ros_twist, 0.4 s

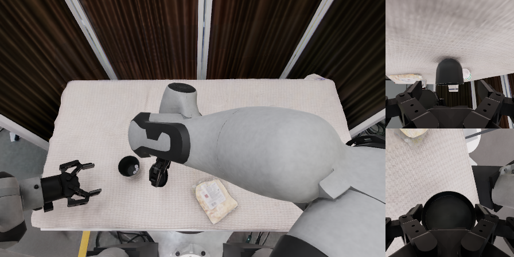R 289 96 114, -45 23 -86, -80 32 50, 79. L 284 320 79, 36 -80 -49, 91 41 1, 85. Camera 110 -4 879, 41 0 -91, 0 -100 1

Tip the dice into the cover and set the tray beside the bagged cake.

right_twist: {linear: {x: -0.044, y: -0.029, z: -0.021}, angular: {x: -0.51, y: 0.07, z: -0.11}}
right_gripper: {position: 0.039}
left_twist: {linear: {x: -0.032, y: 0.072, z: 0.065}, angular: {x: 0.00, y: 0.00, z: 0.00}}
left_gripper: {position: 0.085}
